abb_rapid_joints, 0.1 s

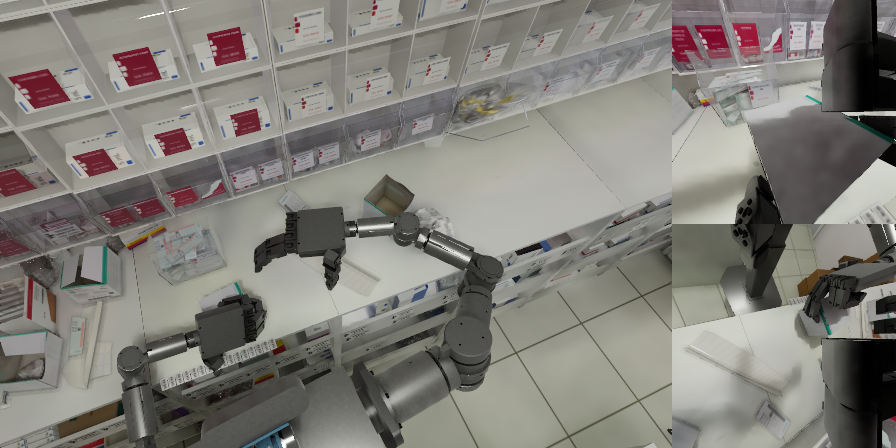R joints 163 -42 17 85 -26 32 -76, 395 -226 290, -11 8 -99, -92 -38 7, 162, tips -101 2 163, -212 -170 119, -192 -197 120, -51 -80 42, -35 -101 40. L joints -114 -103 -88 73 -60 -88 -39, 441 40 114, 79 10 -61, 32 -91 27, 101, tips -104 14 159, -165 148 133, -133 160 140, -46 83 41, -29 104 41. Camera -79 -64 1305, 48 -24 -85, -45 -89 0
T_ROB_R: MoveAbsJ [162.8,-42.2,17.0,85.1,-25.9,31.7,-76.3], vmax, fine, tool0;
T_ROB_R: g_MoveTo 162.0;
T_ROB_R: Set_thumb [-100.6,2.2,163.0];
T_ROB_R: Set_index [-212.4,-170.3,119.0];
T_ROB_R: Set_middle [-191.9,-196.9,120.1];
T_ROB_R: Set_ring [-51.4,-80.1,42.1];
T_ROB_R: Set_little [-34.9,-101.2,40.4];
T_ROB_L: MoveAbsJ [-113.8,-102.7,-88.2,72.6,-59.9,-87.6,-39.2], vmax, fine, tool0;
T_ROB_L: g_MoveTo 101.1;
T_ROB_L: Set_thumb [-103.7,14.4,159.1];
T_ROB_L: Set_index [-164.9,147.6,132.7];
T_ROB_L: Set_middle [-133.1,159.9,140.4];
T_ROB_L: Set_ring [-46.5,83.5,41.4];
T_ROB_L: Set_little [-28.6,103.6,40.7];

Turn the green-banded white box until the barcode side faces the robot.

T_ROB_R: MoveAbsJ [163.7,-42.2,16.5,85.0,-26.0,31.9,-75.5], vmax, fine, tool0;
T_ROB_R: g_MoveTo 161.6;
T_ROB_R: Set_thumb [-100.5,2.0,163.0];
T_ROB_R: Set_index [-212.3,-170.3,119.1];
T_ROB_R: Set_middle [-191.9,-196.8,120.2];
T_ROB_R: Set_ring [-51.5,-80.2,41.8];
T_ROB_R: Set_little [-34.9,-101.3,40.4];
T_ROB_L: MoveAbsJ [-106.8,-103.5,-84.2,83.2,-57.0,-78.9,-46.6], vmax, fine, tool0;
T_ROB_L: g_MoveTo 90.0;
T_ROB_L: Set_thumb [-103.7,15.2,158.9];
T_ROB_L: Set_index [-165.2,147.9,132.7];
T_ROB_L: Set_middle [-133.6,160.5,140.2];
T_ROB_L: Set_ring [-46.6,83.6,40.8];
T_ROB_L: Set_little [-28.7,103.7,40.3];
